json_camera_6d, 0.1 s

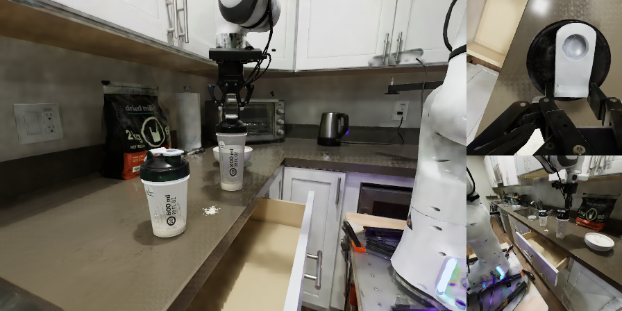R -7 -121 692, 0 97 23, -100 2 -5, 42. Camera 261, 0 -97 -23
{"arm": {"position": [-0.007, -0.121, 0.692], "rotation": [0.053, 0.234, -0.971, -0.999, 0.016, -0.051], "gripper": 0.042}}

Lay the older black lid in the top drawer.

{"arm": {"position": [-0.006, -0.122, 0.689], "rotation": [0.047, 0.232, -0.972, -0.999, 0.009, -0.046], "gripper": 0.001}}
